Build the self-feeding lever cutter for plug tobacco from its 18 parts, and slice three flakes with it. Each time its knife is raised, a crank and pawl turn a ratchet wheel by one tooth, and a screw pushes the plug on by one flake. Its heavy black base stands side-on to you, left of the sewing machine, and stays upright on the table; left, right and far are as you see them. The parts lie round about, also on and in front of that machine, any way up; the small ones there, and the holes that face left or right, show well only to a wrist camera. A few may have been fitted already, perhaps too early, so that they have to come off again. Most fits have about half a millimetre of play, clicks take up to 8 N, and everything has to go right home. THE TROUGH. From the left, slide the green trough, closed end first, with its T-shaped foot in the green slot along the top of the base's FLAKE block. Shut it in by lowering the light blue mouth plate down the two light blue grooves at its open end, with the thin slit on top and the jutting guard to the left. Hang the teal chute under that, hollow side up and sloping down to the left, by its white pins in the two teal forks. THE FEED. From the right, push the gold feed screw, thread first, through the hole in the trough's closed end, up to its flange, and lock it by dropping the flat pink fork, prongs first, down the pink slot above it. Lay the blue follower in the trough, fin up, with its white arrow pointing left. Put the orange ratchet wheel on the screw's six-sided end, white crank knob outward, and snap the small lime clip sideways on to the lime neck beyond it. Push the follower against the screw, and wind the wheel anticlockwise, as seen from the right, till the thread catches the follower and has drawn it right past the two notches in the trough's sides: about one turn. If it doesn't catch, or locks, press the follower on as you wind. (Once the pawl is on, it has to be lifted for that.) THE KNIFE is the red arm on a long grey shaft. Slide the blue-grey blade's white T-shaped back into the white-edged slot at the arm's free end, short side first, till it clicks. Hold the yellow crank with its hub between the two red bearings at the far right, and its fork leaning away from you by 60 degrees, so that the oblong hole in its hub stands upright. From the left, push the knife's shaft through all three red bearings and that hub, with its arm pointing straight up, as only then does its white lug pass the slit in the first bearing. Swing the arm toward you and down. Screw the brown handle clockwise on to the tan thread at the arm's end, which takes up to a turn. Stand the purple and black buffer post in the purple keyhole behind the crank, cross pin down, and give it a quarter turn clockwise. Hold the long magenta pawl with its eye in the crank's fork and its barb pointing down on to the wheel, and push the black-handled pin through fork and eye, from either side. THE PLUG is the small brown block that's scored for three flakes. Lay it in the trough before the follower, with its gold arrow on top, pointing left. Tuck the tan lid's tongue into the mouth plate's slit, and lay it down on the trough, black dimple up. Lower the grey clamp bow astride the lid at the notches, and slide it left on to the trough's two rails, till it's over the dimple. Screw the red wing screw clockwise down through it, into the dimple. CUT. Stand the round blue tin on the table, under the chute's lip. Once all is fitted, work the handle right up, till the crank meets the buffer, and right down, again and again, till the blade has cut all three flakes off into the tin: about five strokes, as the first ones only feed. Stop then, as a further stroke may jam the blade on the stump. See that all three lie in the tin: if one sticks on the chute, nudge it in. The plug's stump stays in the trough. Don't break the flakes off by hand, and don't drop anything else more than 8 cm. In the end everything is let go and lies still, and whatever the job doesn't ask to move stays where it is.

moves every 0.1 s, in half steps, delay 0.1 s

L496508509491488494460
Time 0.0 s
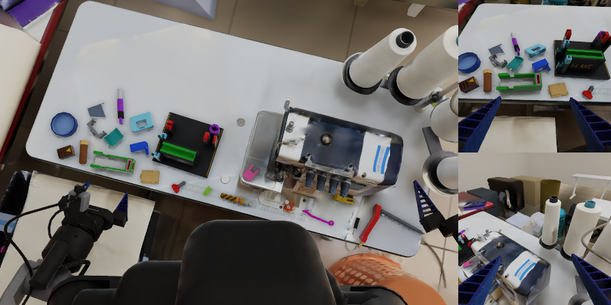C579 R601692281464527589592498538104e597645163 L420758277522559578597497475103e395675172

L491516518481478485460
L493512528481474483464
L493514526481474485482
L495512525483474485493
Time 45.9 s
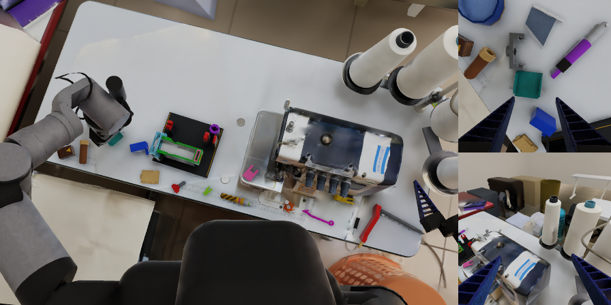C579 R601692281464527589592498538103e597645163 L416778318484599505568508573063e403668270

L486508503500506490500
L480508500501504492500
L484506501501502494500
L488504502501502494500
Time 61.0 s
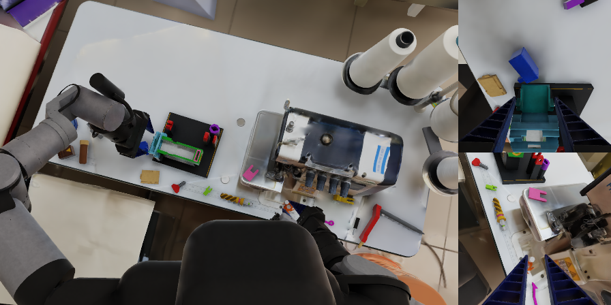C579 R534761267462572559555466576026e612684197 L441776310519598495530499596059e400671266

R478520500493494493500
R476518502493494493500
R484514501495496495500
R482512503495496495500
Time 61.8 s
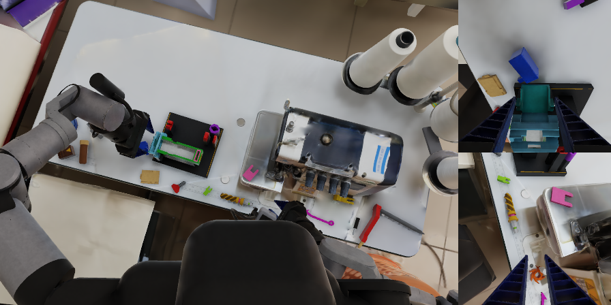C579 R526769267466581548546470584026e605697207 L441776310519598495530499596059e400671266

R480516504493494493500
R480516504492494491500
R478518502492494491500
R476516504493494493500
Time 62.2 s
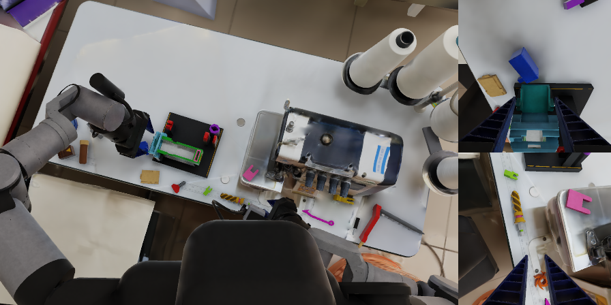C579 R522772267469586541541473587026e599704213 L441776310519598495530499596059e400671266

R482516501492494491500
R484512503495494493500
R484512501495496495500
R488512500495496495500
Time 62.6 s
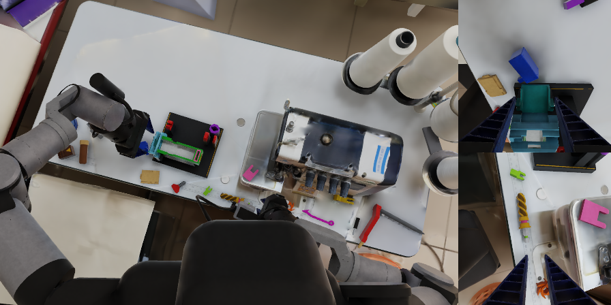C579 R519775268472589536537475590026e594708217 L441776310519598495530499596059e400671266

R486508501495496495500
R488508500495498493500
R487506498495498495500
R489506498497496494500
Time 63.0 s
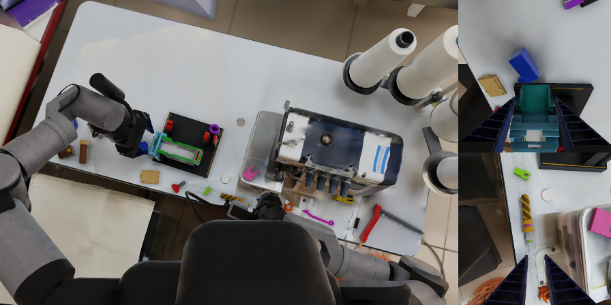C579 R516777268475591533534477591026e590711220 L441776310519598495530499596059e400671266

R492506499497496496500
R490506500497498496500
R492506501
R492504499497498496500
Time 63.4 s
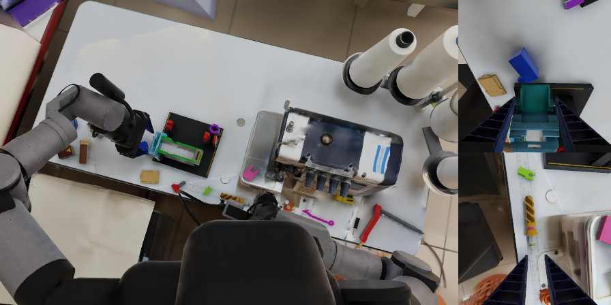C579 R514778267477593530532478592026e587712223 L441776310519598495530499596059e400671266

R496504499
R494502499500498498500
R496504499497498496500
R494504501
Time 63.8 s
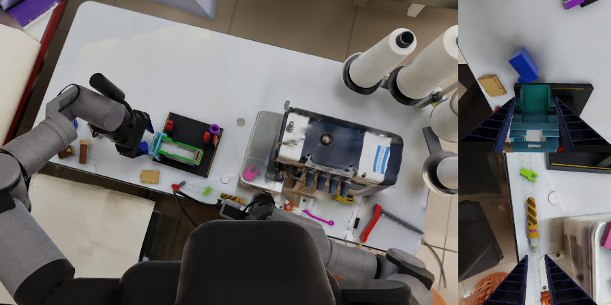C579 R513779267479594528530479593026e584713224 L441776310519598495530499596059e400671266

R494502501500498498500
R496502501499498496500
R494504499
R494504499498498498500
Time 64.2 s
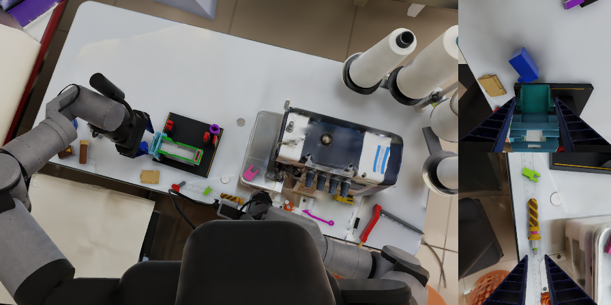C579 R512779267480594528529479593026e582714225 L441776310519598495530499596059e400671266

R496504499
R494502501497498496500
R496502501
R496500503
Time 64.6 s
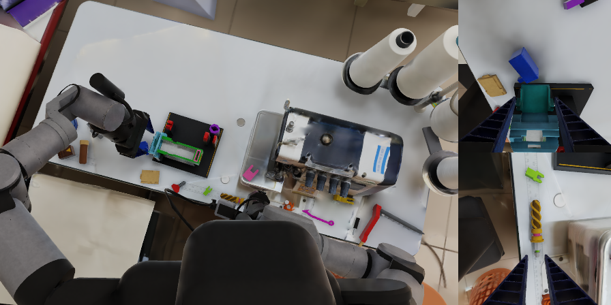C579 R511780267482595526528480594026e581715226 L441776310519598495530499596059e400671266

hold
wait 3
R498506502504500499500
R497512505508500499500
R496514501506500499500
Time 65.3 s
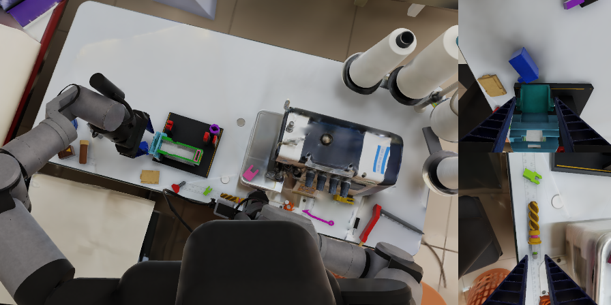C579 R511781268482594529528477593026e580715226 L441776310519598495530499596059e400671266

R496514499504498499500
R496512501506498499500
R496510499
R497508496
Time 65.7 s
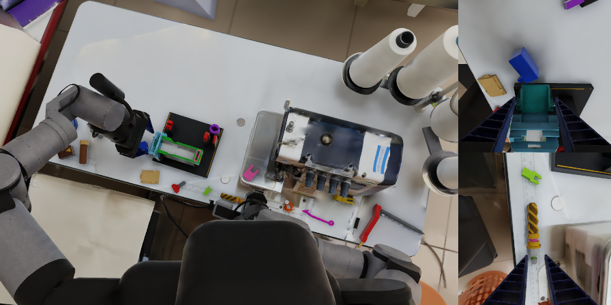C579 R511783269483593532526473593026e580716225 L441776310519598495530499596059e400671266

R498508500
R498508500502500500500
R498508500
R497508496
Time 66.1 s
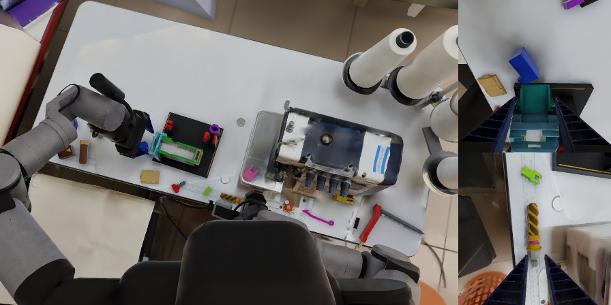C579 R510785269483593533526472592026e579716225 L441776310519598495530499596059e400671266

R498506498
R498504498
R498504500
R498506500
